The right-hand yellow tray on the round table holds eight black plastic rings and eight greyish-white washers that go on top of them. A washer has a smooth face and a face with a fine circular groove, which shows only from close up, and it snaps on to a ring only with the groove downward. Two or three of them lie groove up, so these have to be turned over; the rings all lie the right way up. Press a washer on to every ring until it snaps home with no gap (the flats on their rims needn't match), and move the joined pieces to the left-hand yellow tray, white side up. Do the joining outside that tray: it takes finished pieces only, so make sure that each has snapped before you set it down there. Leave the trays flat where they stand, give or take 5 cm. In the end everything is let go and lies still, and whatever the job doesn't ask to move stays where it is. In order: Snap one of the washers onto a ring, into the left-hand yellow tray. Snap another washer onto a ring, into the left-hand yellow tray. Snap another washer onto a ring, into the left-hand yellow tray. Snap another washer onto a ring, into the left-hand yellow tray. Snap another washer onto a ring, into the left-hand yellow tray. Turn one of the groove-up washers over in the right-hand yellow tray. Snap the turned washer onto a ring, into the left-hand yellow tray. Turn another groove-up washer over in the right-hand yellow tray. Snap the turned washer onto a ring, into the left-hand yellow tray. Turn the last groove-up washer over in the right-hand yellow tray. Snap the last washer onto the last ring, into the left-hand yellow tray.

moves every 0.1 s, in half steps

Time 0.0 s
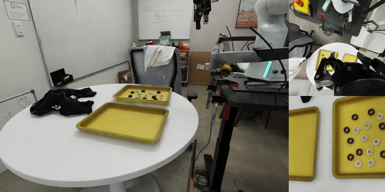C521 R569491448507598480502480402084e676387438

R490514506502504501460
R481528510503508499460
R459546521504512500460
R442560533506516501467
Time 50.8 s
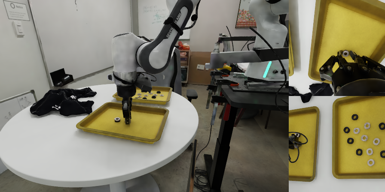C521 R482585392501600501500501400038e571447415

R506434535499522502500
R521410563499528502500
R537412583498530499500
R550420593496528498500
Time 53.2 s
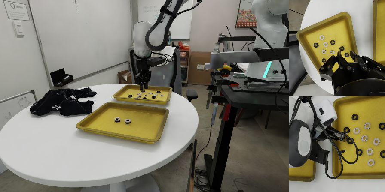C521 R500570456503600502444503417038e577422438

R536492573496520507500
R532490555496516507500
R533496558497512505500
R532500560497512505500
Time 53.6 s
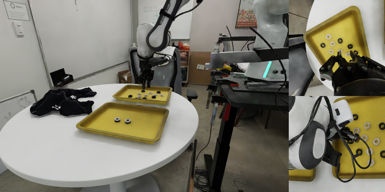C521 R503572467503600502437503422038e577422442

R532504567496512507500
R527504555496508507500
R524512549496504507500
R519516537497500505500
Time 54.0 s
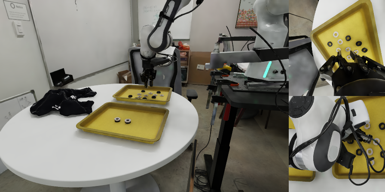C521 R507573476503600502433503425038e577422446

R514520528497500505500
R511520522496498507500
R506518519496498507500
R503512515496498507500
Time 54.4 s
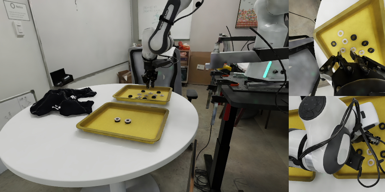C521 R509576481503600502433503425038e576424449

R500512509496500507500
R495512504496500507500
R494514503496498507500
R494518503496498507500
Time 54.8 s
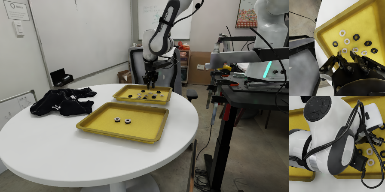C521 R510578482503600502433504426038e576425450

R492514502496498507500
R492510502496500507500
R491504500496500507500
R489500499496500507500
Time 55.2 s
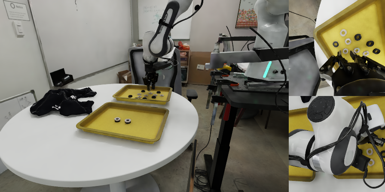C521 R511580483504600502433504426038e575427451

R490498497496498507500
R490498497496498507500
R495500497497500505500
R498500499
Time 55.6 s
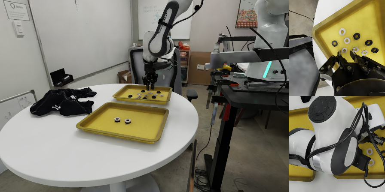C521 R509580483501600500433501425038e575427451

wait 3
R504500497
R504500500
R504498500
R504498500
hold
hold
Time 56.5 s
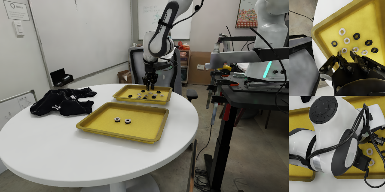C521 R509580483500600500433500425038e575427452

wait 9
R497506501499506502500
R495514502501510503500
R495516502501512503500
R495524502500514500500
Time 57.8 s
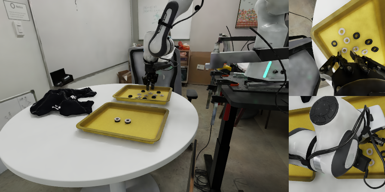C521 R509580483499600500431500428038e575427452

R496528500500518500500
R496530500500516500500
R494530499500516500500
R494530499501518498500
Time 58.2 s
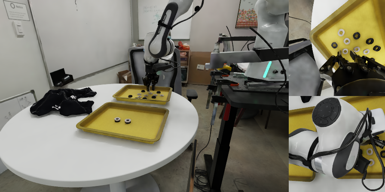C521 R510582483500600499426499433038e575428452

R494530499501514498500
R492528498503510499500
R490526502503506499500
R487524502
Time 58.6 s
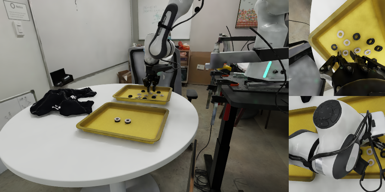C521 R511583482500600499424500435038e574429451

R487522502
R486520504
R486520504
R486518504
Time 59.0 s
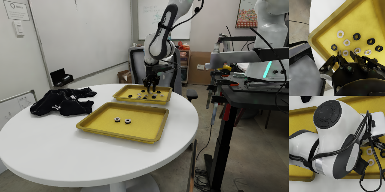C521 R511584482500600499423500436038e574429451

R486518504
R491514504
R495508502
hold
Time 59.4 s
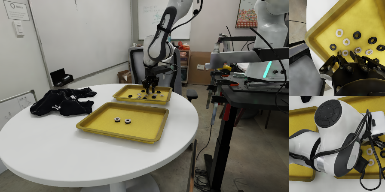C521 R510586483500600500423500436038e573431451

hold
hold
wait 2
R500500500500500500462
R500500500500500500462
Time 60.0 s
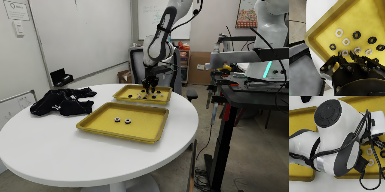C521 R509586483500600501423500437030e573431451

R502500501500500500466
R504502497500500500476
R504482493498500499478
R501468489498500499478
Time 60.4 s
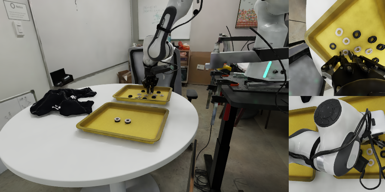C521 R509585483500600501423501437023e573431450

R486444472498500499478
R473422454
R461422434
R458430421496498495490
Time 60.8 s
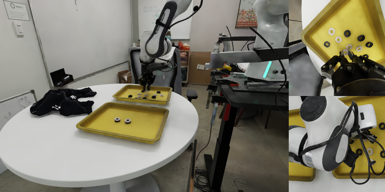C521 R502579477498600502422499437023e573429446

R464444427496498495490
R465464429497498494490
R468478437497500494490
R470486446498500492490
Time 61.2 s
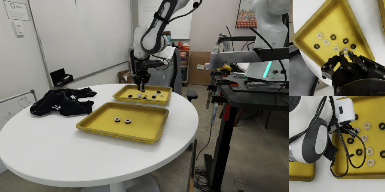C521 R494574465497600500422498437023e574428440

R480492465499498493490
R484502475499498493490
R487508482501498494490
R491510484501498494490
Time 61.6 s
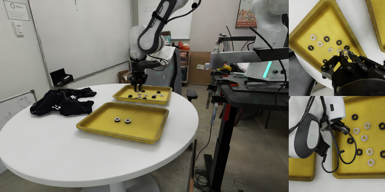C521 R490574460497600500422497437023e573430437

R492510485502498492490
R496508486500498491490
R498504492500498491490
R500506496499498493490
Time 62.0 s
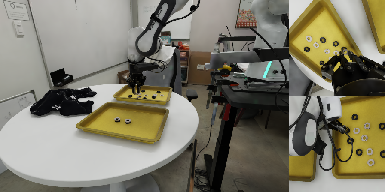C521 R487576457497600500422498437023e572432436

R503508499501498494490
R504510500501498494490
R507508499501498494490
R507504499501498494490
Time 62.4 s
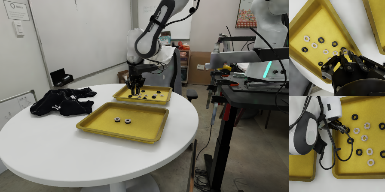C521 R486578456498600500422498437023e571434435

R508500502501498494490
R510496503499498493490
R512494504499498493490
R512494504499498493490
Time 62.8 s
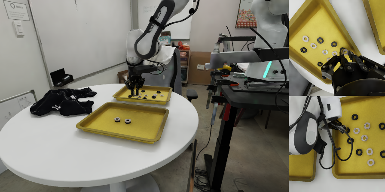C521 R486579456498600500422498437023e571435435

R513494505499498493490
R511492506
R507492504
R505492503
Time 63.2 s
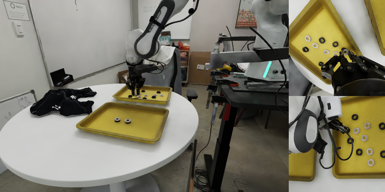C521 R487579457500600500423501437023e571435436

R503494499
R504494497
R503494495
R503494495
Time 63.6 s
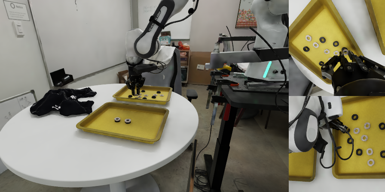C521 R487579457501600500423501437023e571435436

R503496495
R505498496
R505500498
R504500500
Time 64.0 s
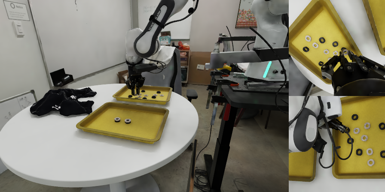C521 R487578457501600500423500437023e571435436

R504500500
hold
hold
hold
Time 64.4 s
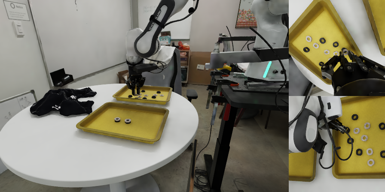C521 R488578457501600500422501437023e571434436

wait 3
R499506502
R498512504
R497516505
R497516505
R494518506
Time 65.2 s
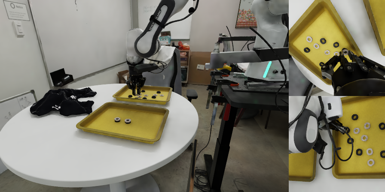C521 R488578457501600499422501437023e571434436

R494516503
R494516503
R494516503
R493516505
R491514504
R489512503
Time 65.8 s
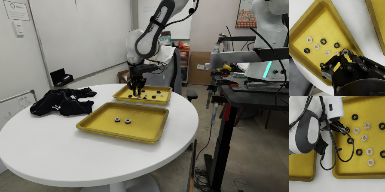C521 R489580457502600499422501437023e571435437

R487508502
R487504502
R490502502
R495500502
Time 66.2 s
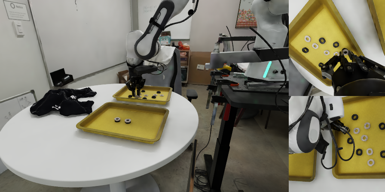C521 R487580457501600500422501437023e570436437

hold
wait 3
R501502498
R498506499501500503490
R498512499
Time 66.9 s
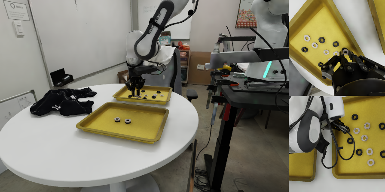C521 R487581457500600500423500437023e570437437

R498516499
R498518499
R497518501
R496518500
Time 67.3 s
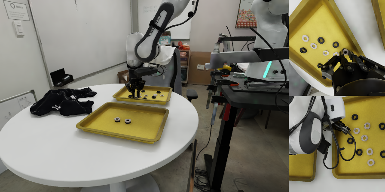C521 R487583457500600501423500436023e569438437

R496520500
R496522500
R496524500
R496526500
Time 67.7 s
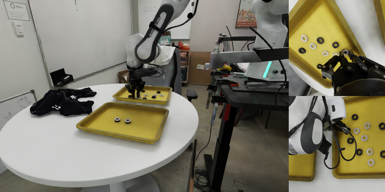C521 R487584457500600501423500436023e569439437

R496532500
R496538500
R497542501
R500500500
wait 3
R501486498
R501472498
R500450487
R502430476
R505426462
R514432453
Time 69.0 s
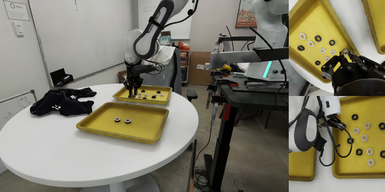C521 R483578455496600500424497436023e570436436

R525450461501502494490
R530466478502504492490
R533478493502504492490
R531482501502504492490
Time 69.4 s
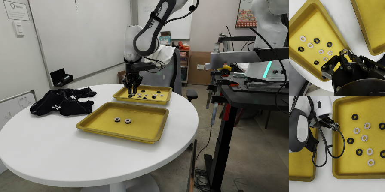C521 R483575451496600500424497435023e571433434

R530482503502504492490
R527482501502504492490
R523482499501504494490
R515484497
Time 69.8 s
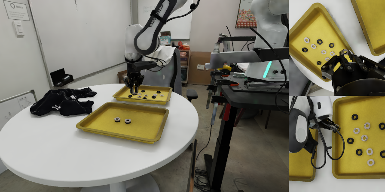C521 R485573451499600500423499436023e572432433

R511490497
R505498498
hold
R496504503
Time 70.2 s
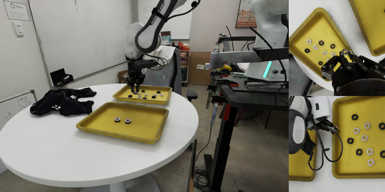C521 R487572451500600500423500437023e573430433

R495504502
R495504502
R495504502
R495504502
R495504502
R495504502
R495504502
R495504502
R495504502
R495504502
R495504502
R495504502
R496504500
R496502500
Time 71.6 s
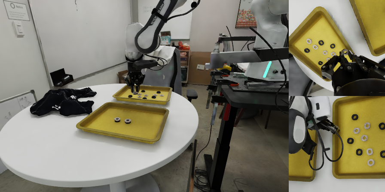C521 R487573451500600501423500437023e573430433

hold
hold
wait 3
R502486488
R504472475500498500490
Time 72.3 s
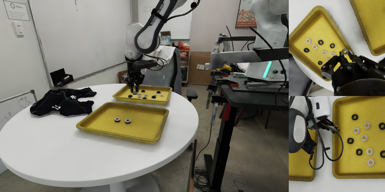C521 R486572451499600501423500436023e573430432

R508466447
R513460421498496499490
R519458406
R529464400
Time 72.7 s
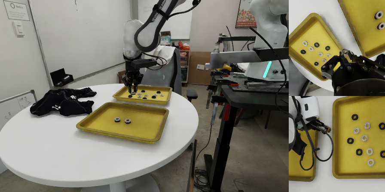C521 R484570443498600500424499435023e574429429

R536470399500498496490
R539476401
R536478428
R535484430
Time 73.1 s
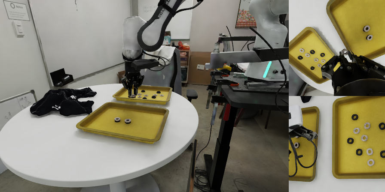C521 R485568427498600500425499433023e576428422

R536486428500500496490
R535488417
R533488434
R533494429500498496490
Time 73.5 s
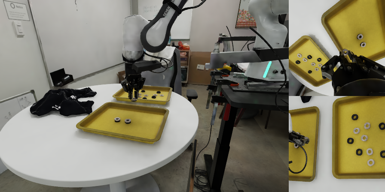C521 R487568416498600500426499433023e577428418

R532500427
R531508417
R528506435
R526520434502500496490
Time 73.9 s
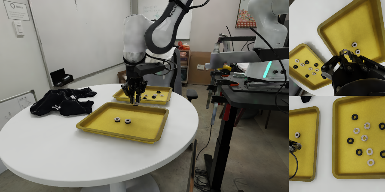C521 R490569404499600500427499432023e578428413

R520530433
R517538430501500498490
R510532439
R506538451
